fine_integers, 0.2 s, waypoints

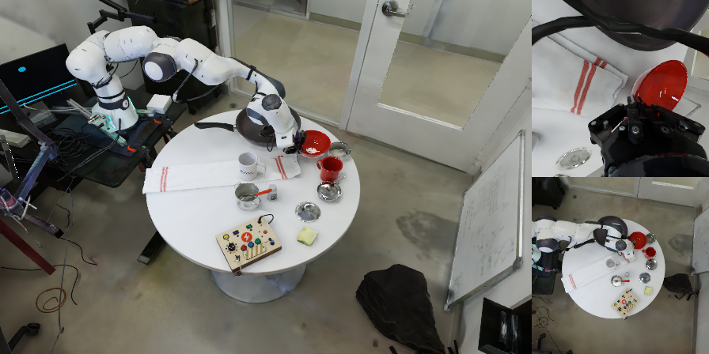R 850 103 64, 30 31 -90, 45 79 42, 4. Camera 1063 -893 1061, -23 61 -76, 94 35 0
84995,10260,6422,7725,27711,5736,387

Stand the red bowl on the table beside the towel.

84207,10283,11589,7794,27892,5681,0
